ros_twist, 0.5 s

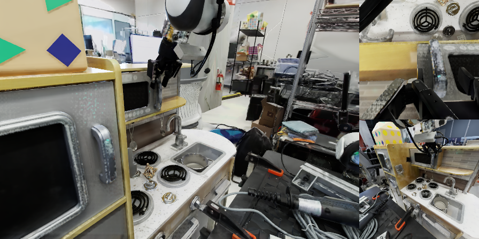R 705 -36 358, 39 1 -92, -2 100 0, 51. Camera 231 401 473, 60 -71 -36, -75 -66 4

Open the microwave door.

twist: {linear: {x: 0.001, y: 0.000, z: -0.001}, angular: {x: 0.00, y: 0.00, z: 0.00}}
gripper: {position: 0.050}
